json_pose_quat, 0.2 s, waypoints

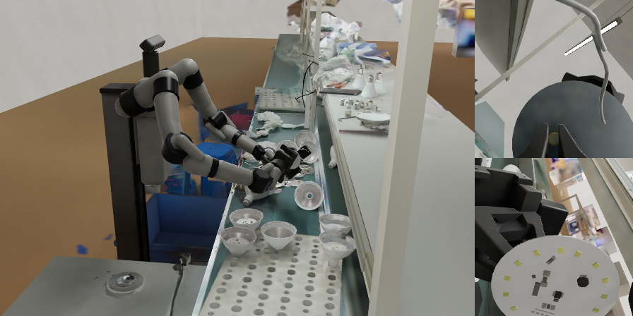R 502 -91 269, 38 93 -4, 41 -13 90, 89. L 522 -66 254, 24 -84 49, -63 25 74, 6. Camera 482 -1755 879, -9 93 -34, 100 10 0
{"right": {"position": [0.502, -0.091, 0.269], "rotation": [0.019, -0.290, -0.659, -0.694], "gripper": 0.089}, "left": {"position": [0.522, -0.066, 0.254], "rotation": [0.789, 0.499, -0.072, 0.353], "gripper": 0.006}}

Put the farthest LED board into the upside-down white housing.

{"right": {"position": [0.505, -0.085, 0.269], "rotation": [0.017, -0.291, -0.662, -0.691], "gripper": 0.090}, "left": {"rotation": [0.789, 0.499, -0.072, 0.352], "gripper": 0.000}}
